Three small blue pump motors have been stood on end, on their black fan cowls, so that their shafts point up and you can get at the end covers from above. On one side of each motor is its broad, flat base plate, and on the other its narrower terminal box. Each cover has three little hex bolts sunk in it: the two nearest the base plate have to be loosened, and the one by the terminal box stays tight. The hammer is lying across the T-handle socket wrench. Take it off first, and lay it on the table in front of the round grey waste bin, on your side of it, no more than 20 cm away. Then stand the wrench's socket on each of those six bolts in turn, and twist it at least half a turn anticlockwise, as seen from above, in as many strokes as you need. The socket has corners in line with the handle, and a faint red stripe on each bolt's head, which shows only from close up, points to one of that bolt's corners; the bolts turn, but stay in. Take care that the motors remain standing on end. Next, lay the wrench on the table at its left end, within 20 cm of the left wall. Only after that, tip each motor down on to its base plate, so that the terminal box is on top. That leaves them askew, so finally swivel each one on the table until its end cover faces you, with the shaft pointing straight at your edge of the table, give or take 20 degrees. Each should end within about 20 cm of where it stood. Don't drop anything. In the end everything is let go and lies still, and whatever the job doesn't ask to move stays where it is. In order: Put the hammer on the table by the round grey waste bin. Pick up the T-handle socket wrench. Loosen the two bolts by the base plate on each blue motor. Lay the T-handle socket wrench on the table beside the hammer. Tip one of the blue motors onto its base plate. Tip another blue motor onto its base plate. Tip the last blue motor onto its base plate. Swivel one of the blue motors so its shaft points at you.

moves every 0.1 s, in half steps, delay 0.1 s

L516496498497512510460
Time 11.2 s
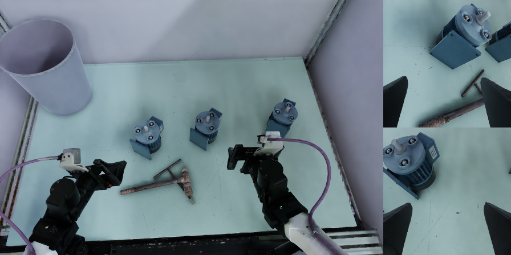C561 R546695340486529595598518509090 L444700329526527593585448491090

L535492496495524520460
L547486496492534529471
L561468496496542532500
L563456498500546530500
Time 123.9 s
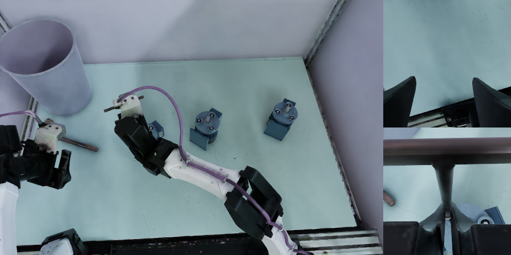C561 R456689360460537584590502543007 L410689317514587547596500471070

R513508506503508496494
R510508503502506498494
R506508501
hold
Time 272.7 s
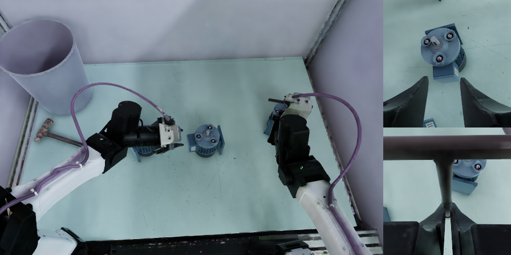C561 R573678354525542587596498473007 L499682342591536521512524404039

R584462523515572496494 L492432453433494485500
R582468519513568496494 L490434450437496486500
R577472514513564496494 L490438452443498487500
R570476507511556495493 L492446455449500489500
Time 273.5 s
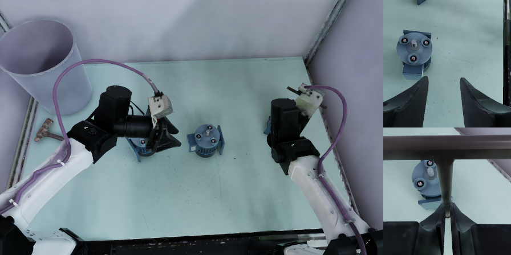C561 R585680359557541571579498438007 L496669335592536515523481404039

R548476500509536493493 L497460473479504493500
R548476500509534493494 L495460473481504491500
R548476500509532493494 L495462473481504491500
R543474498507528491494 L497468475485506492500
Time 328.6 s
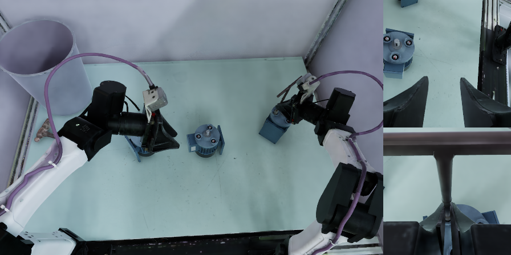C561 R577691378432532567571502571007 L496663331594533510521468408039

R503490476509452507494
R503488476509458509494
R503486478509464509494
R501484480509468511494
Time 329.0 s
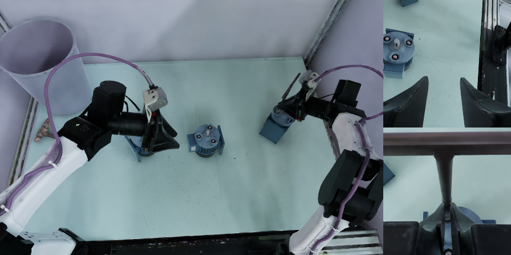C561 R577691378421531552556502583007 L496663331594533510521468408039

R502482482511472511494
R502482486510476513494
R505480491510480513494
R506480497510484515494
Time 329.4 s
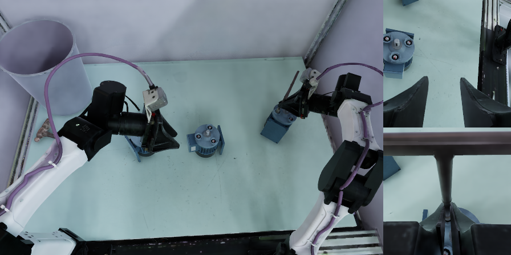C561 R578690379416531543546500589007 L496663331594533510521468408039

R508482499510490513494
R508482501510494515494
R503480490506506517494
R498476486504516519494
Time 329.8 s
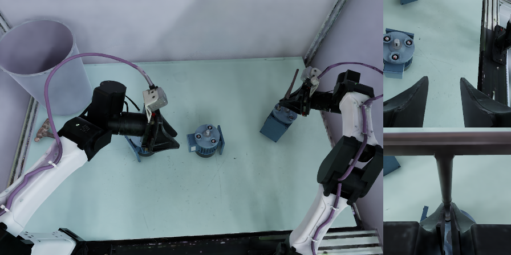C561 R578690380414531540542498591007 L496663331594533510521468408039

R496452481510516515494
R502422484517512506494
R509394495529506498494
R504390484529504498494
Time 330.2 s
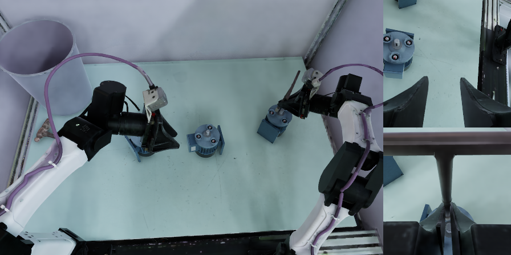C561 R577685379416526547547496588007 L496663331594533510521468408039

R500420472514510500494
R498448466504520503494
R497480459493530505494
R499496462487536506494
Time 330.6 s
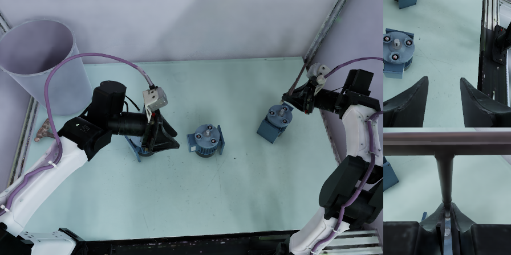C561 R576677374420526554553491584007 L496663331594533510521468408039

R500498470487538506494
R501492476491536505494
R501492480494532503494
R498492486496522503494
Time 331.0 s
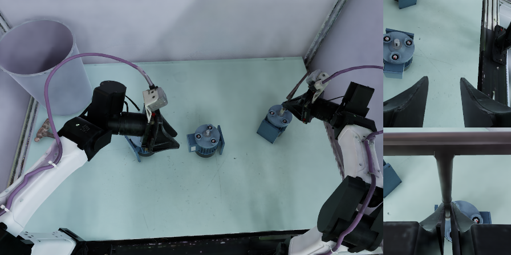C561 R577678370431531566568497573007 L496663331594533510521468408039

R496494487496518503494
R494500483496518503494
R493506475494520503494
R490502472494520503494
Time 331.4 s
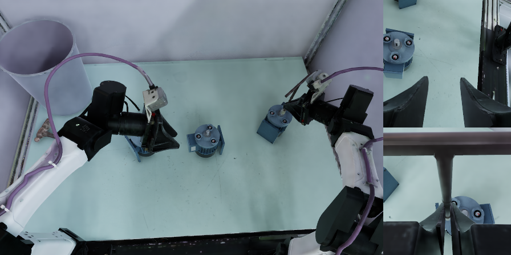C561 R577678369438533571575500566007 L496663331594533510521468408039

R493496479498516502494
R496494487500510502494
R497498490
R495502491
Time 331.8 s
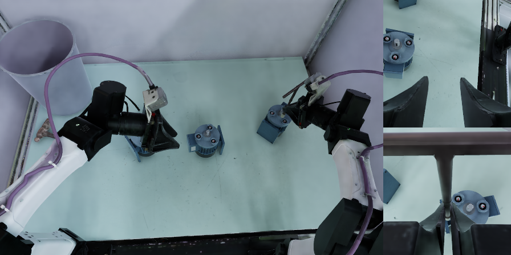C561 R577678367443535574580501561007 L496663331594533510521468408039

R493502491
R493500491
R493498491
R495494493
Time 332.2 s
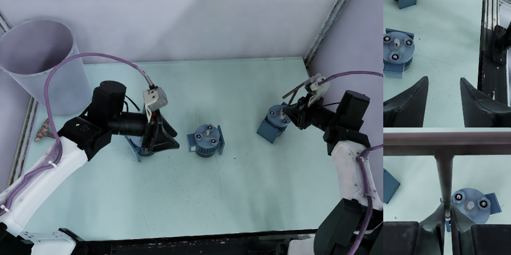C561 R577679366443536574580503560007 L496663331594533510521468408039

R494492497
R496494497
hold
R496502497
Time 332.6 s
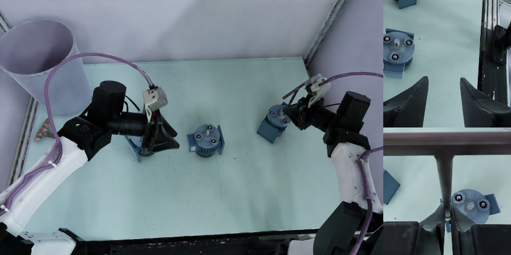C561 R577678366444534575580501560007 L496663331594533510521468408039

R496502497
hold
hold
hold
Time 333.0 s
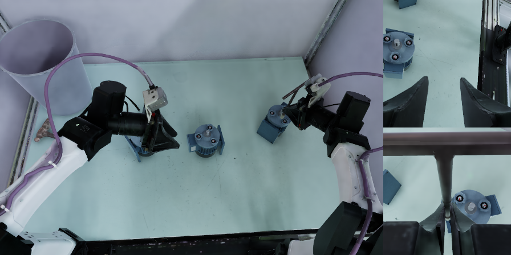C561 R576677366443534575580501561007 L496663331594533510521468408039

hold
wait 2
R509496505500512500494
R519492511500524500494
R526484516500536500494
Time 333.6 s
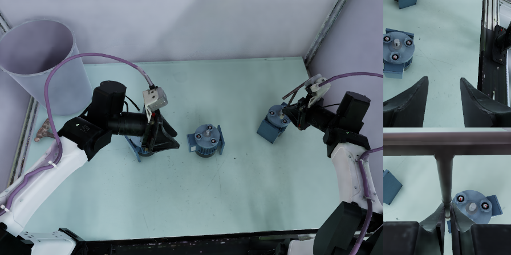C561 R576678366443534575580503559007 L496663331594533510521468408039

R533472523502544498494
R535466525504552497494
R537468523505556495494
R540480521504562497494
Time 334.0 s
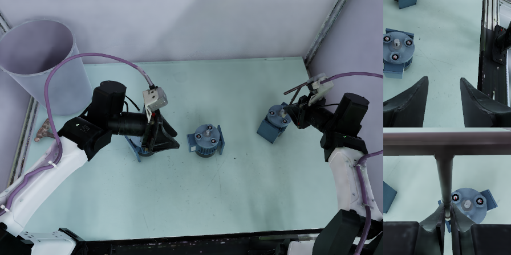C561 R578676367457534583589503545007 L496663331594533510521468408039

R542486520504564497494
R546490520504566497494
R548488518504568497494
R550482519507568495494
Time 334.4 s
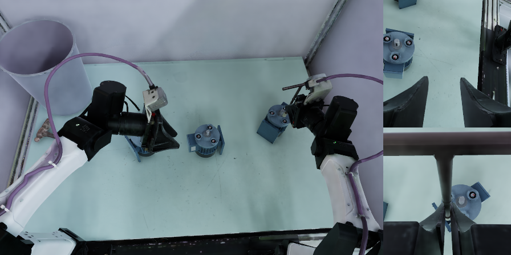C561 R579677368478537590597503523007 L496663331594533510521468408039

R550480517509568495494
R553478515509570495494
R553478513509570495494
R551478511509570495494
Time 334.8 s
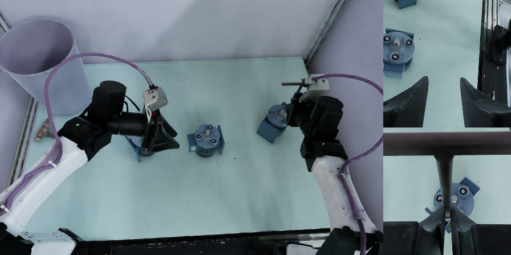C561 R581678369501538592600502499007 L496663331594533510521468408039

R551476509511570495494
R553476511511570495494
R553478511511570495494
R551478515513570496494
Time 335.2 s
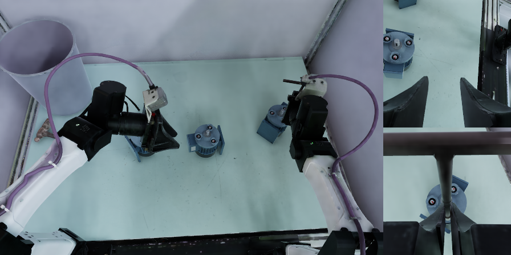C561 R584678369523538589597500475007 L496663331594533510521468408039

R544472518515570496494
R535458525524566499494
R529452528532562500494
R524470515532554502494
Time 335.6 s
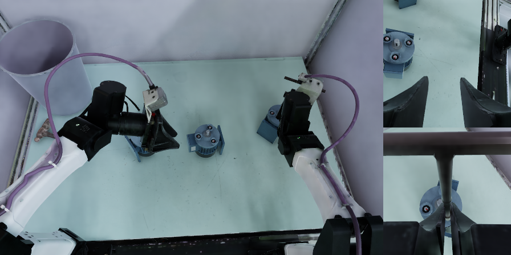C561 R585680371543536583589500454007 L496663331594533510521468408039

R524486503532548502494
R523502495524538499494
R524520489514530498494
R524526489504524497494
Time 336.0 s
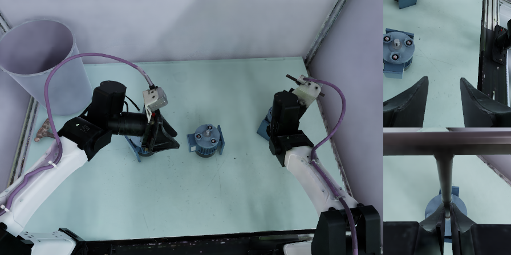C561 R585681371553530580582507443007 L496663331594533510521468408039

R521524493501520496494
R519520496499518494494
R517522496497516494494
R517522496497516494494
